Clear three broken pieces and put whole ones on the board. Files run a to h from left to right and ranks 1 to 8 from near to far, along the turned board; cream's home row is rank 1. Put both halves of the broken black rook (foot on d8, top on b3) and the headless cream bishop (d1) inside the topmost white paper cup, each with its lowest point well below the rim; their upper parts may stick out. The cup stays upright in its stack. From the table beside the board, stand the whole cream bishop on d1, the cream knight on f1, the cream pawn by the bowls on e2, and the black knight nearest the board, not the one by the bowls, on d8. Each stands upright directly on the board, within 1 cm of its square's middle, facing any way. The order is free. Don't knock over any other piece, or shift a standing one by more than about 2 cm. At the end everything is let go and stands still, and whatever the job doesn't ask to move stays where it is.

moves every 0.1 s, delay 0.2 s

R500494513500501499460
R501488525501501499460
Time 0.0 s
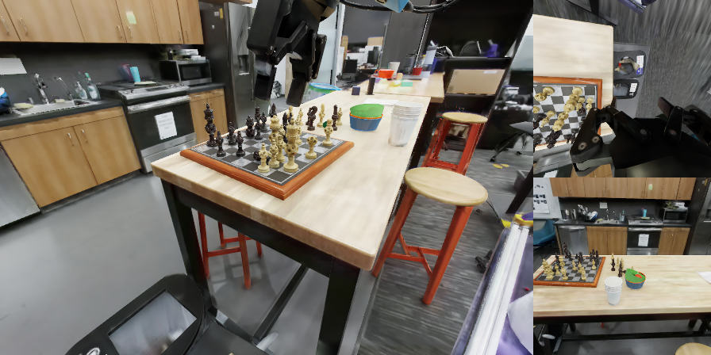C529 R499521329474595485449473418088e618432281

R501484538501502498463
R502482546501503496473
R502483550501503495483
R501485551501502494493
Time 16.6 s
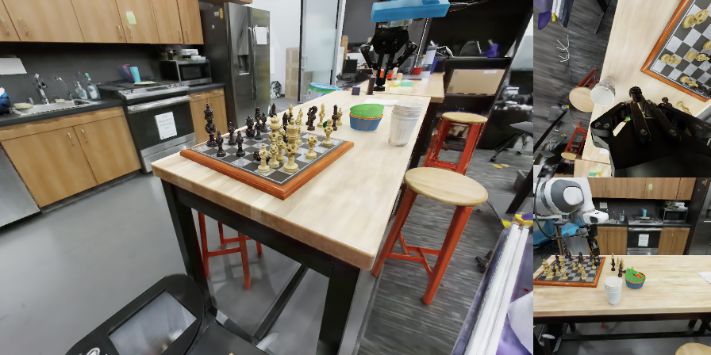C529 R578524419506599515404502527013e609430298

R537494507
R532494507
R528495508
R526495509
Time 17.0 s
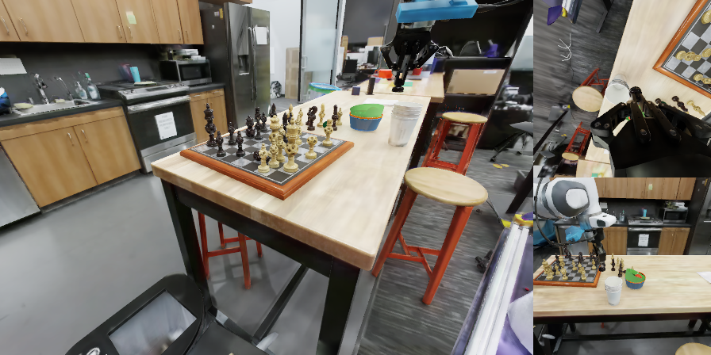C529 R589525419505599515403501526013e612430295

R524495509
R521494509
R519494509
R516493509
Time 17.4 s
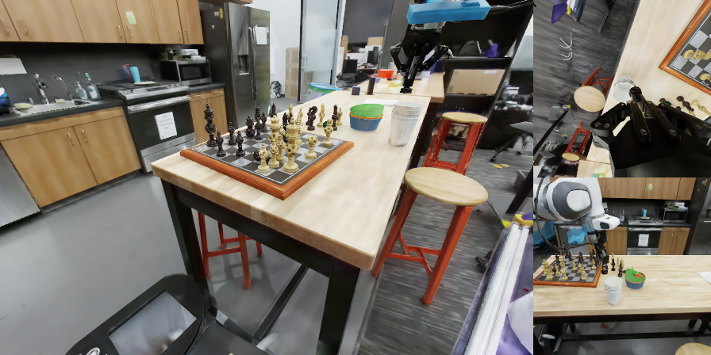C529 R594526419505599515403501526013e614430294

R516494510
R517495510
R517496510
R515495510
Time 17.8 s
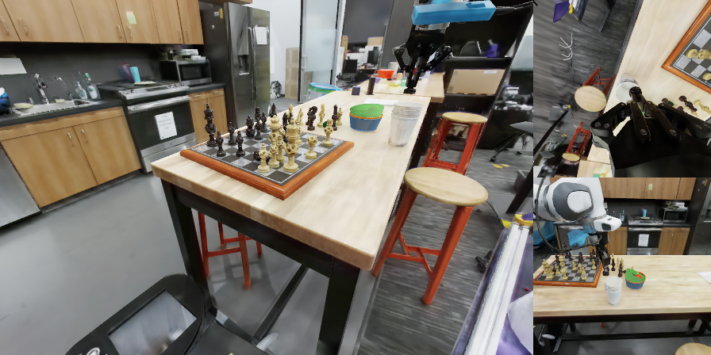C529 R596526419505599515403501526013e614430294

R513494510
R511493510
R510493510
R509493509
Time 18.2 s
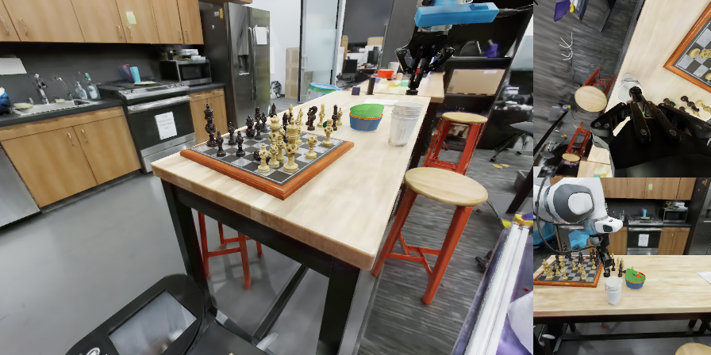C529 R598527419505599515403501526013e614430294

R506493507
R502495506
R499497503
R498500501
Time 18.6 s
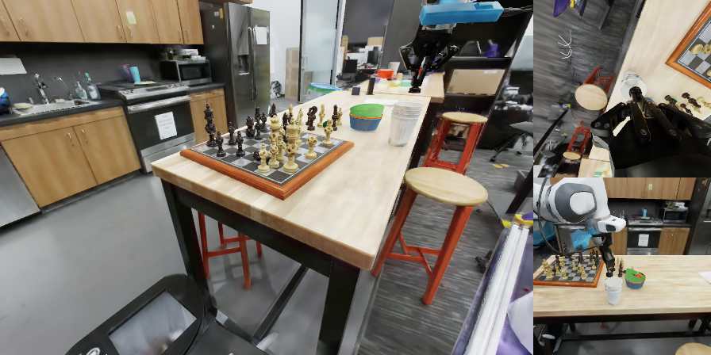C529 R601525421504598517403500526013e615430294

R498501500
R498502500
R498502500
R499502500
hold
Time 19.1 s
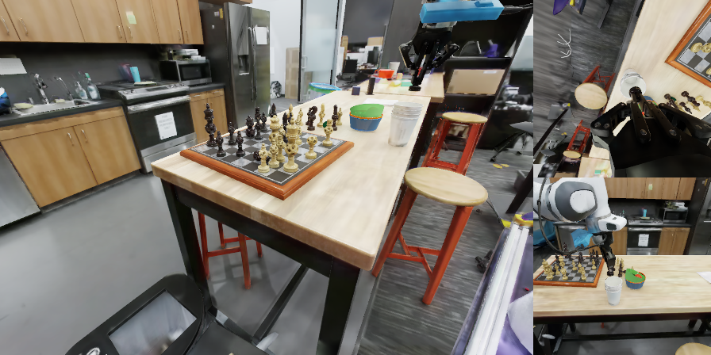C529 R600525421504598517403499526013e615430294

hold
hold
hold
hold
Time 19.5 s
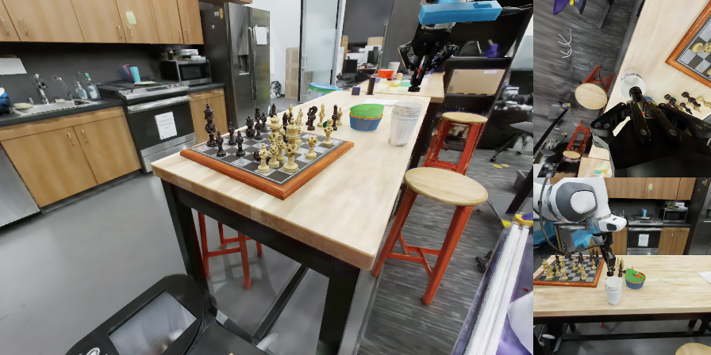C529 R600525421505598517403500526013e614430295

hold
hold
R501512504
R503524509
R503536511
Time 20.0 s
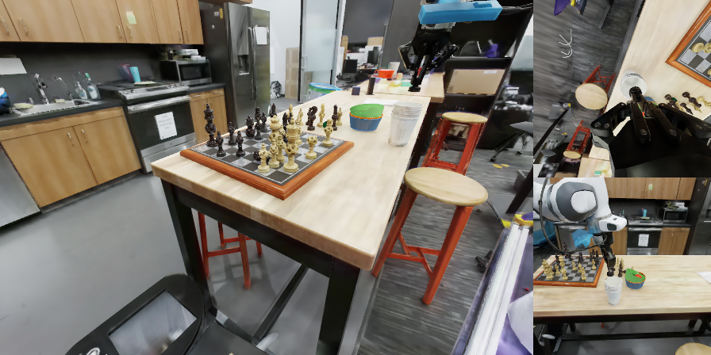C529 R601525421505599516403500526013e614430296

R503541513
R501535510
R500531508
R499527506502498501490
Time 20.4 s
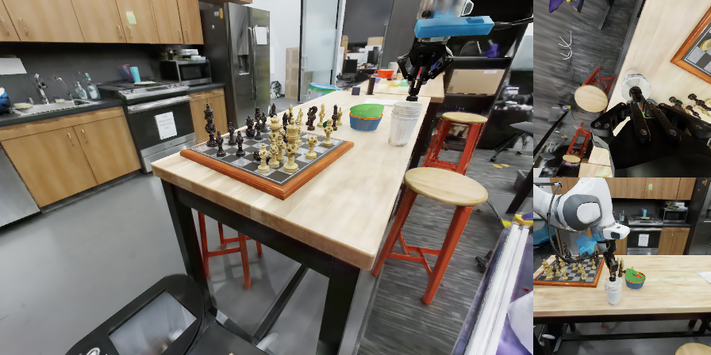C529 R602535424505599515404501527013e611430301

R499524505503498501490
R500521504503498501490
R499518503502499501490
R499516502
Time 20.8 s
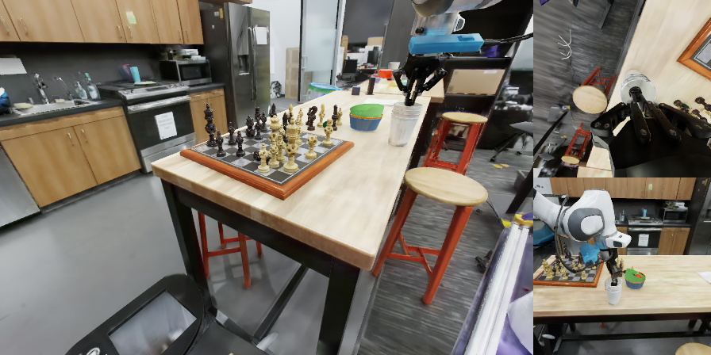C529 R602541425506599515403502526013e607431306

R499515502502499502490
R499514502503499502490
R499514502503499501490
R499514501503499501490
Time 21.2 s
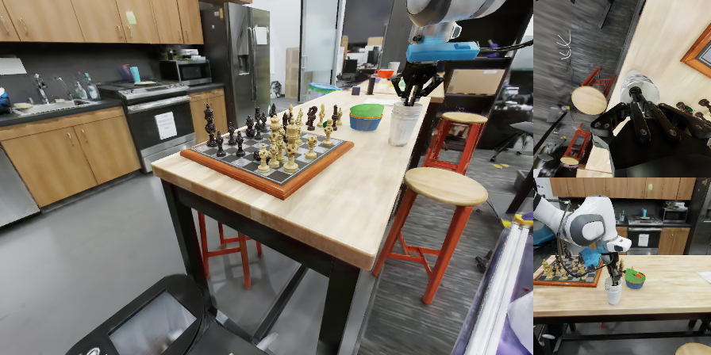C529 R602544426505599514403501526013e605431308

R499511501
R499508500
R499506500
R499504499
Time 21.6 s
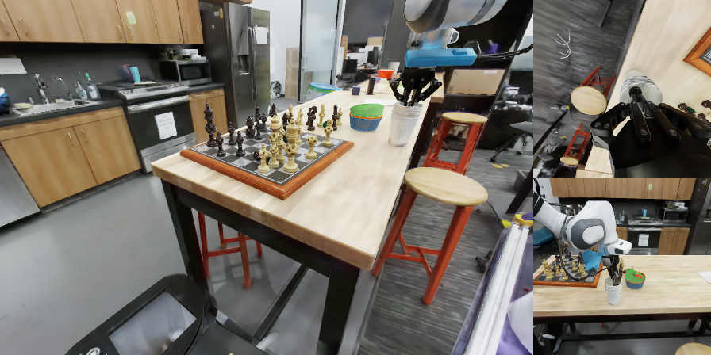C529 R602547427506599515403502526013e604431309

R499504499
R499504499
R499504498
R499502498
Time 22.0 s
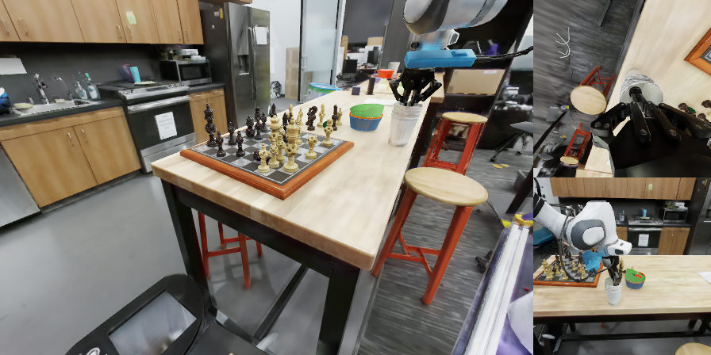C529 R602547427505599516403501526013e604431310

hold
hold
R500498499
R500498499
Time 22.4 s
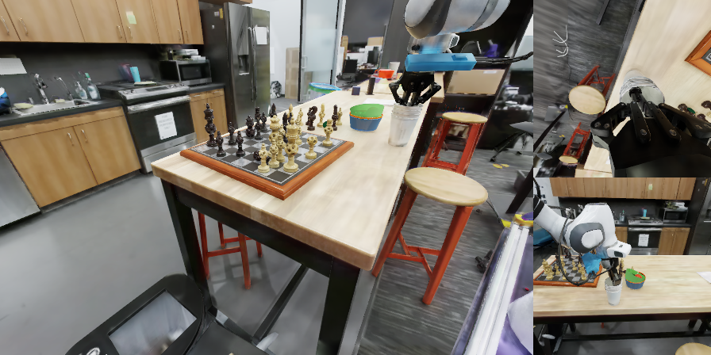C529 R602548427505598517403500525013e604431310

R500498499
hold
R500499499499500500514
R500500499499500500505
R501500499499500500505
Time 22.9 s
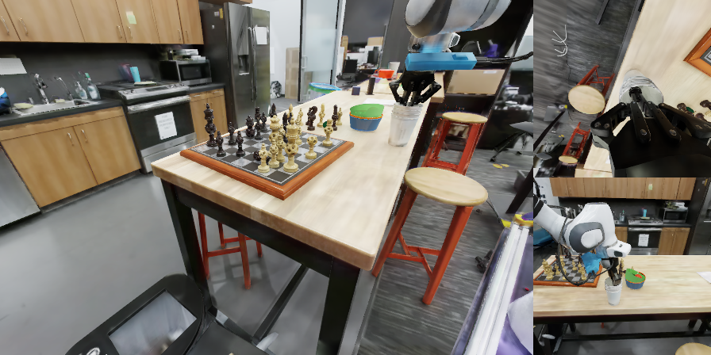C529 R602548427504598517403500525013e604431309

hold
hold
hold
hold
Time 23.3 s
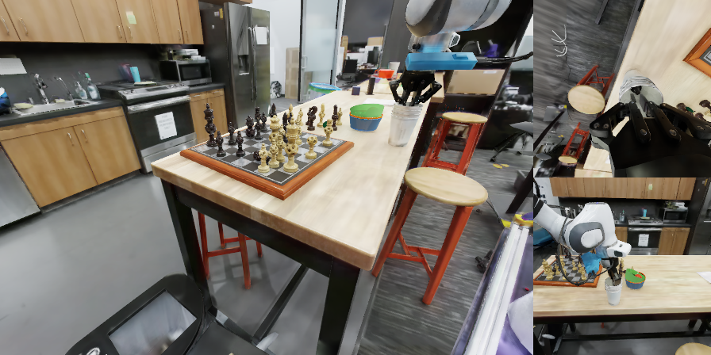C529 R602548427504598517403500525017e604431309

hold
R499488498
R499477496
R498463495
R498454495
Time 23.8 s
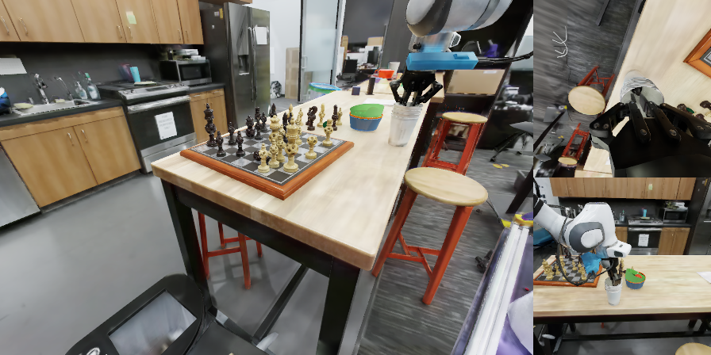C529 R602547426503599516403499525017e606431307

R498459497
R497469500501499498500
R487478509501493497500
R478483517500486496500
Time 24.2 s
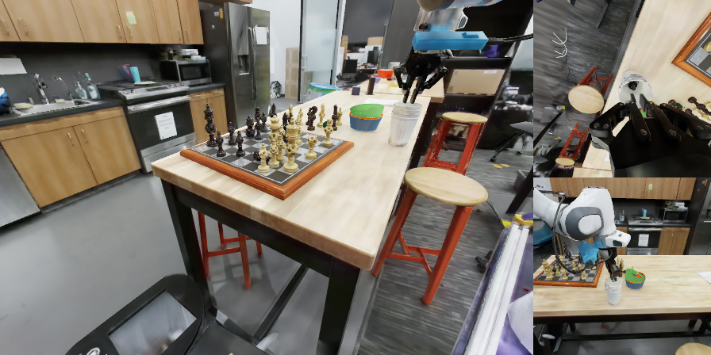C529 R600536424501599516403497523017e609430303

R470487525500479495500
R464489529499476496500
R463494532499474496500
R464497534499474495500
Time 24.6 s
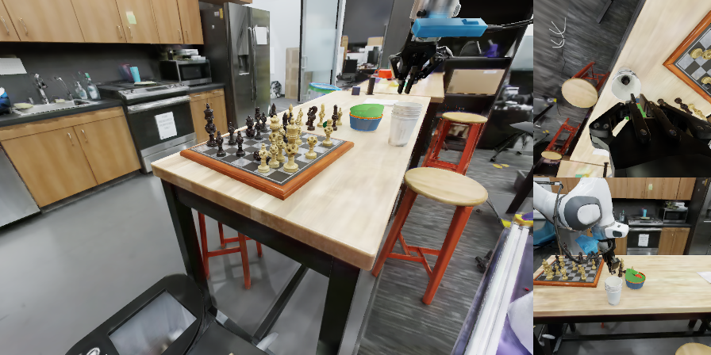C529 R593530427498599517400497506017e609430303

R467499534499473495500
R468500534499473495500
R469501533499473495500
R470501533499474495500
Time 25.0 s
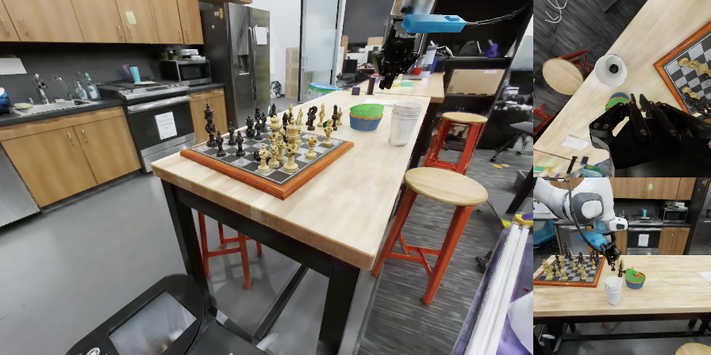C529 R582529434495599516403498478017e602431309

R470502533499474495500
R469503533499473496500
R468504532499473496500
R468505532499473495500
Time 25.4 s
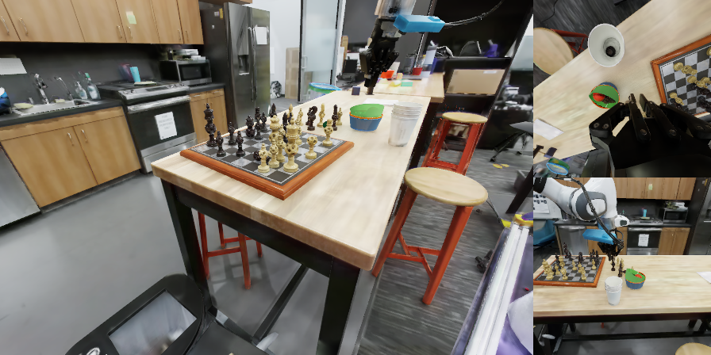C529 R574528440492599513412499452017e595433316

R469506532499473495500
R469508533499473495500
R470510534499473496500
R470511534499473496500
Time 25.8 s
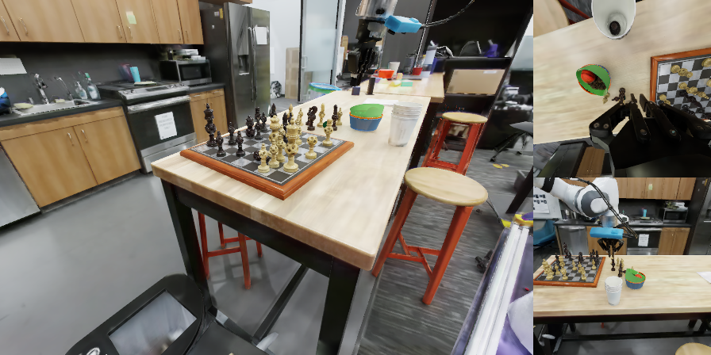C529 R564529446490599510430500429017e587437323

R470513534499473496500
R469515534499473496500
R468517535499474497500
R467520535499474497500
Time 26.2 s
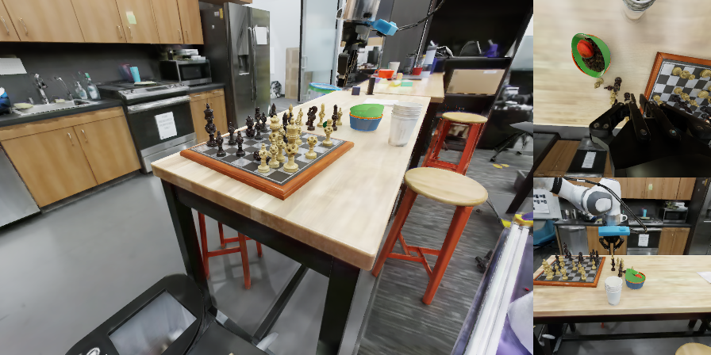C529 R556530452489599506452500412017e581442331

R468524534499475497500
R471526531499477497500
R475525528500481497500
R481525523500485497500
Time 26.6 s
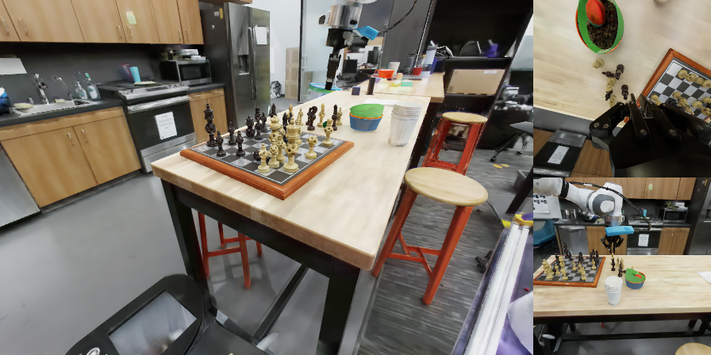C529 R547534458489599502477500403017e576449339

R486523519500488498500
R489521515500491499500
R491518513500493499500
R492516511499494499500
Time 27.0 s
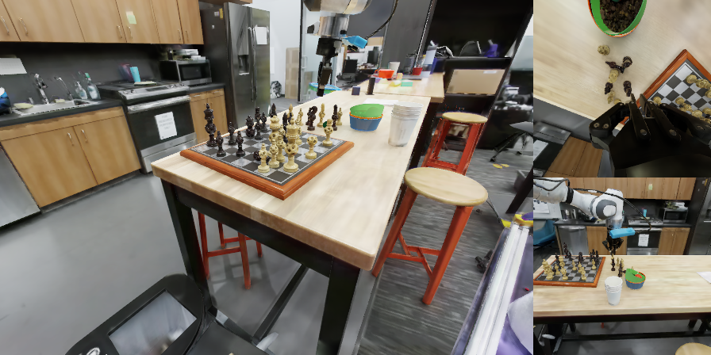C529 R543540462491600501492500400017e574455345

R492516510499495499500
R492516510500495499500
R492517510500496499500
R493514509
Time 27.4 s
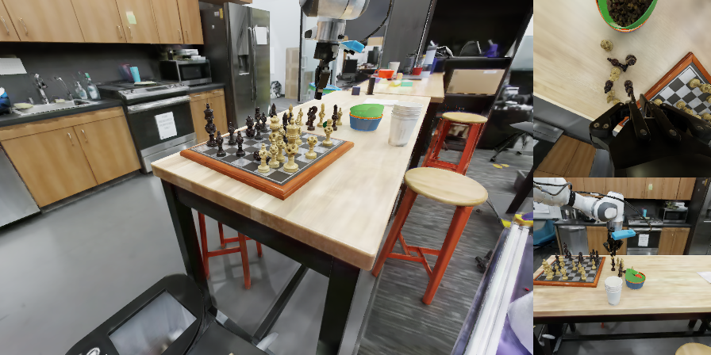C529 R542542463491600500498500400017e573457347

R494512508
R495509508
R495508507
R495508507
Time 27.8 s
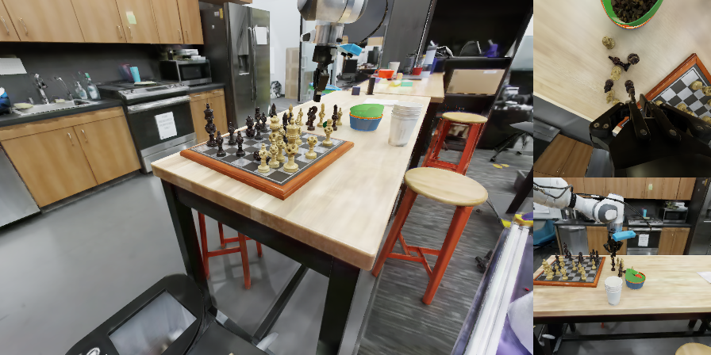C529 R541544463491600499501500400017e573458348

R496508506
R496508506
R498506505
R499503503
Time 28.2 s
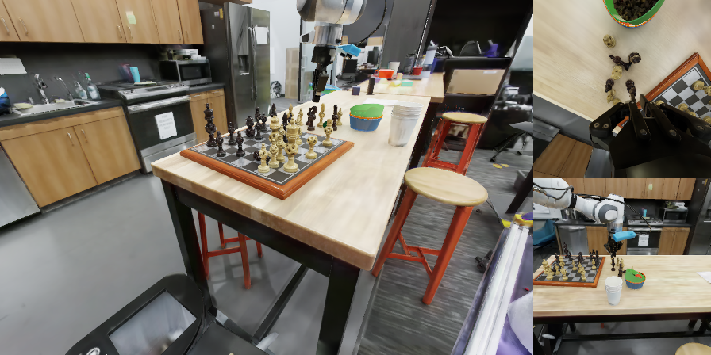C529 R541545464491600499501500400017e572459349

hold
hold
R500498499
R500498498
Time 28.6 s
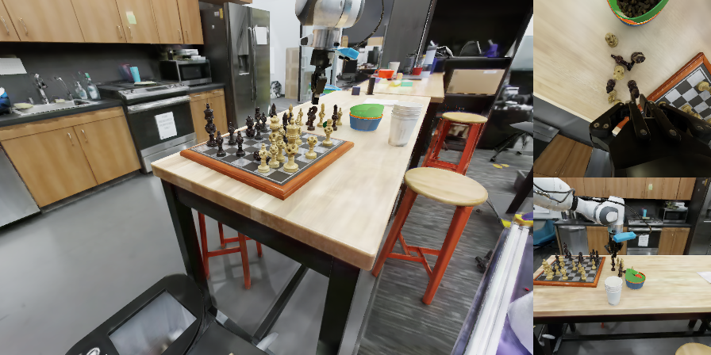C529 R540546465492600500501500400017e572461350

R500499498
R500499498
R500499498
R500499498
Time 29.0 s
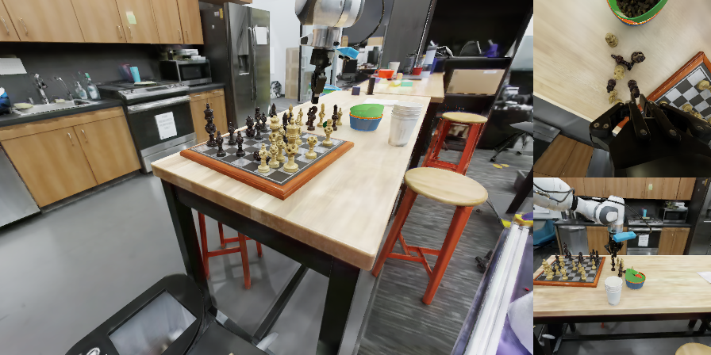C529 R540546465492600500500500400017e572461350

R500499498
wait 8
R501501499
R501501499
R500514499500500500531
R499524499500500500531
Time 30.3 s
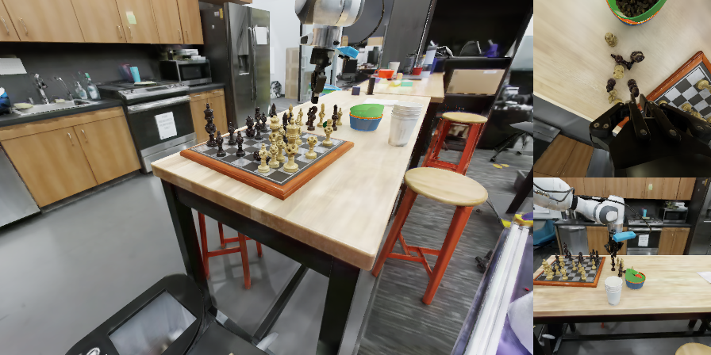C529 R540545465491600500500500400018e572461350

R499525500500499500528
R498527504502499500518
R498526507502499500508
R498525508
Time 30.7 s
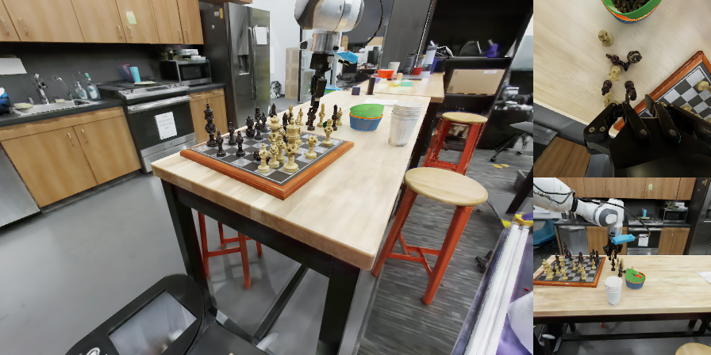C529 R540551463492600497500497400049e572461350

R498521509
R498518510503499500500
R498516510503499501500
R498515510503499501500
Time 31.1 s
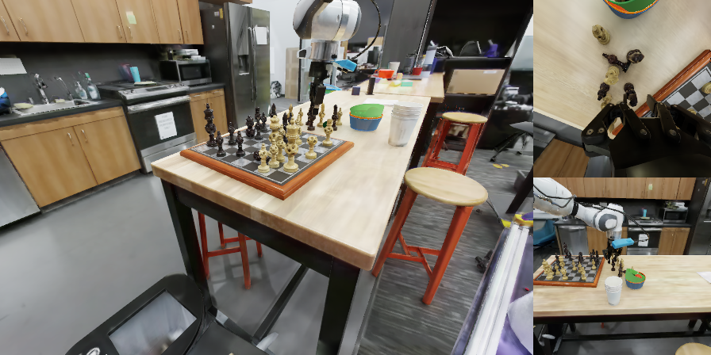C529 R539556462492600497500497400048e571462350

R498516510503499501500
R498516510503499501500
R498514510503499501500
R499511510503499501500
